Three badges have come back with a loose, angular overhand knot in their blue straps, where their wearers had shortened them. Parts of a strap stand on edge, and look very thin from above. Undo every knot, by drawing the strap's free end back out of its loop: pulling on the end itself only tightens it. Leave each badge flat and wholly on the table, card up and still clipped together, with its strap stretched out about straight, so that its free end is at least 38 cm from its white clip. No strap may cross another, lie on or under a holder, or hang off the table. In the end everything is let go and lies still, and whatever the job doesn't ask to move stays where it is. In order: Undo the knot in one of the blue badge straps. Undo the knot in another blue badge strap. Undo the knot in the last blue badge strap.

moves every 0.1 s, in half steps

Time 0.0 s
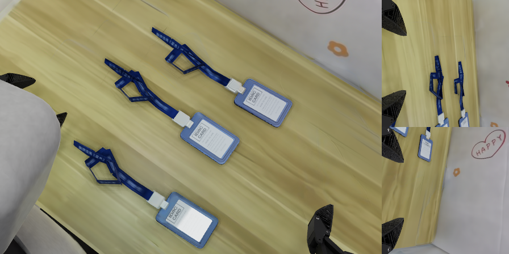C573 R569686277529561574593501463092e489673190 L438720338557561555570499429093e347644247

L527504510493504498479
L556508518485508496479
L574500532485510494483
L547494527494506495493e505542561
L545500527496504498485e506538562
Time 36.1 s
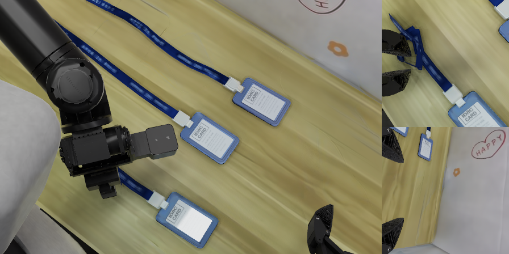C573 R569686277529561574593501463092e489673190 L462734297493600498525500403022e417631352

L499514498
L499516498
L499512498
L499506498500498500478
L499502498500500500478
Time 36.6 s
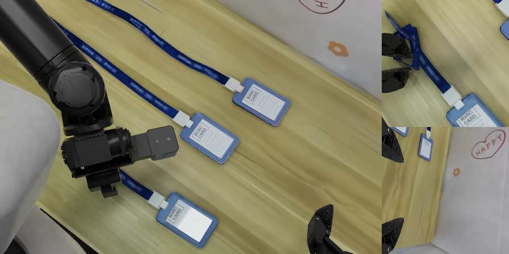C573 R569686277529561574593501463092e489673190 L462737297493600498526500403014e418632351

L497500500500500500486
L497500500
hold
hold
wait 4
L520488493498494507499
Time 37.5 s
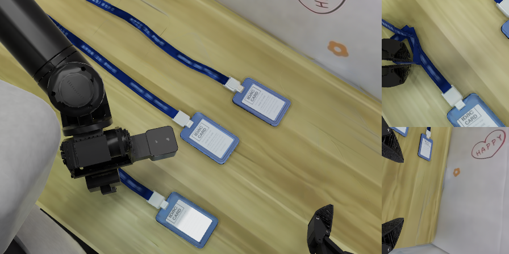C573 R569686277529561574593501463092e489673190 L461737296491600498527500404002e418632351

L538474484497488512499
L562470484497486510499
L562476484496484508499
L565488484498480507499
L568494482498478507499
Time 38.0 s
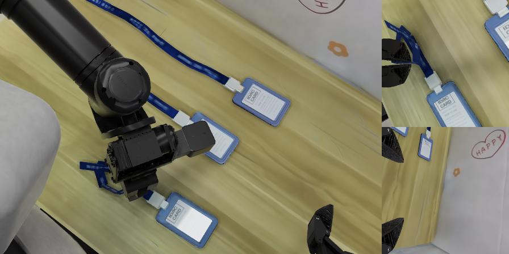C573 R569686277529561574593501463092e489673190 L474732292482598492541500409002e430632346

L571502478496474508499
L575508477495472506499
L551506485497482502499
L523500491497482502499e496526488
L510498493496474505499e479530495
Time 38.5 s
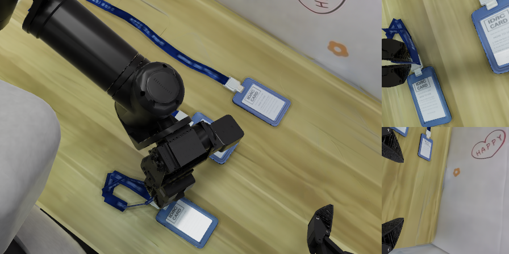C573 R569686277529561574593501463092e489673190 L485733288479597486559501419002e435636341

L478492497495470504499
L450484503495474504499
L438478506495474504499
L444474505495472504499
L445466503494470505499
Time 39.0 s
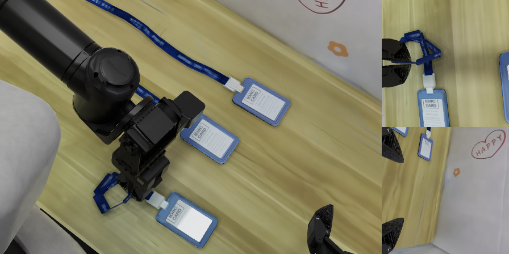C573 R569686277529561574593501463092e489673190 L473729289480595478578501437002e419638348

L450462503492466503498
L456456505492464503499
L459452505492464503499
L470450513496464501499
L475450516497462500498
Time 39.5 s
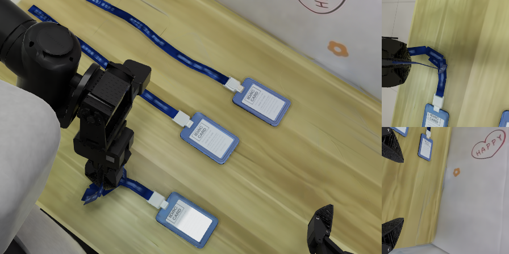C573 R569686277529561574593501463092e489673190 L462718292486594467594502466002e399635352

L484444522501462502499e432496498
L490440527504462505498e445500496
L501440529502462506498
L505440534502462509498
L503448535503462508498
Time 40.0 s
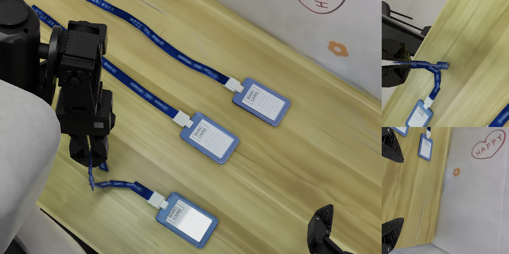C573 R569686277529561574593501463092e489673190 L460704299491593466599510501002e388633353

L501456534503464508498e482504496
L486476528503464510498e477514489
L479492523503462510498
L464502519504464512498
L457508519506464511498
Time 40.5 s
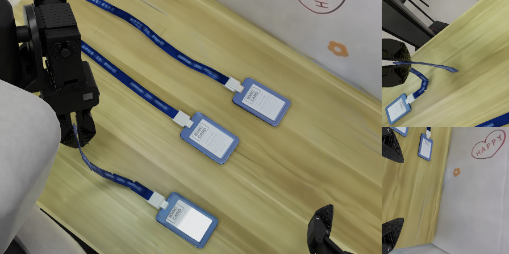C573 R569686277529561574593501463092e489673190 L453701306493594467592520535002e383634351

L455514516507468512499e469512485
L455516513508470514498e478514487
L465516496505484514499
L477512489507496512498
L490510483509508508498
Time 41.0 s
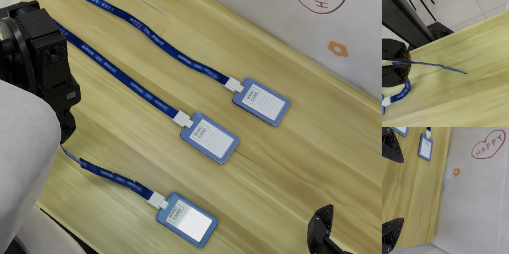C573 R569686277529561574593501463092e489673190 L445704308487595472582526551002e383635350

L495508476509516508498
L518514477503512508498
L541522482499508506498e568508504
L555530487497502502498e562516496
L563534488
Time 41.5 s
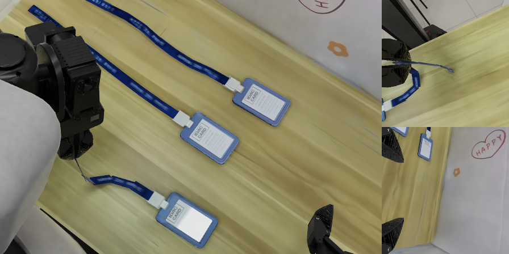C573 R569686277529561574593501463092e489673190 L450709303480595474584530546002e397637352

L565534484496500498498
L545522487
L534530482496498501498
L536544471
L530542470496500501498
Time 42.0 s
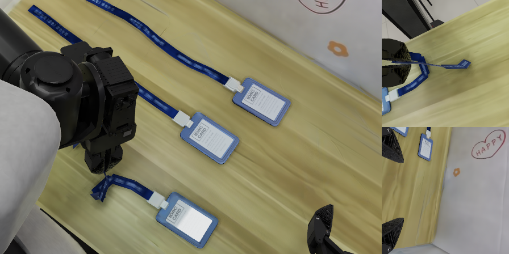C573 R569686277529561574593501463092e489673190 L463719298481594471584531545002e407645347

L522544469496500501498
L521550467496498501498
L501530482495494504498
L481506502498488504498
L462494526501478504498
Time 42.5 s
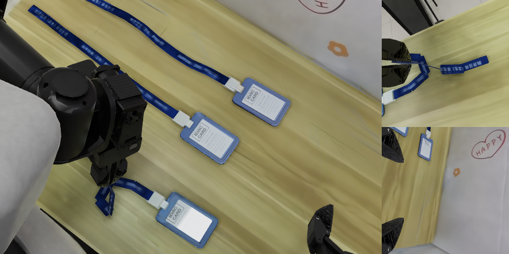C573 R569686277529561574593501463092e489673190 L463726294480593468581534548002e408650343

L449492535501474504498
L461494529500480503498
L463500527500482503498e441506494
L455504536500478503498
L461506529500482503498
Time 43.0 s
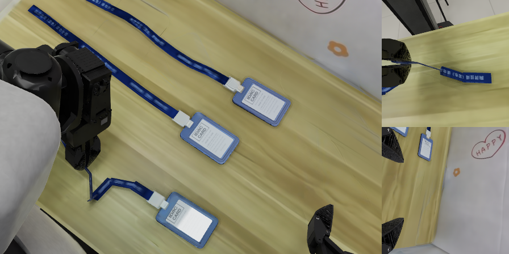C573 R569686277529561574593501463092e489673190 L450726303483592465568537564002e390650343

L467510532498484501498
L460516540498484501498
L458518541500484503498
L464520542498486501498
L464522549498488501499
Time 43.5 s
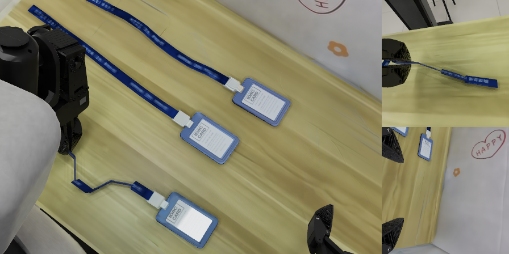C573 R569686277529561574593501463092e489673190 L441730312487591461559539571002e377648340

L462522553498490501498
L473518545497492500499e461500481
L481516539500494500498e471506481
L487516530499496498499
L490512527
